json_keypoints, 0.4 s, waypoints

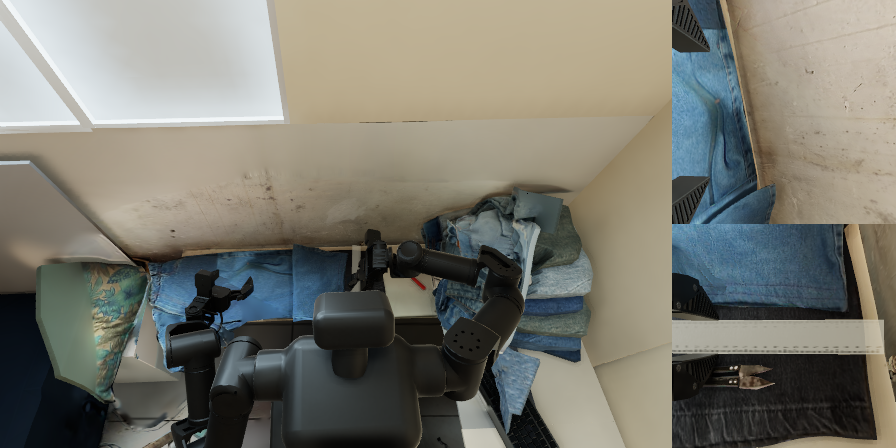R 365 -69 32, 2 26 -96, -9 -96 -26, 33. L 381 344 141, 80 -21 -57, -26 -97 1, 108. Camera -134 41 1251, 53 -3 -84, -4 -100 1
{"right": {"points": [362.4, -100.6, 148.2, 366.8, -43.6, 39.4, 362.3, -94.3, 25.5]}, "left": {"points": [285.5, 369.3, 209.0, 364.9, 282.0, 141.6, 397.5, 405.5, 140.9]}}

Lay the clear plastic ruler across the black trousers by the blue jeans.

{"right": {"points": [364.1, -92.2, 141.2, 368.5, -40.0, 31.2, 364.9, -80.5, 19.9]}}
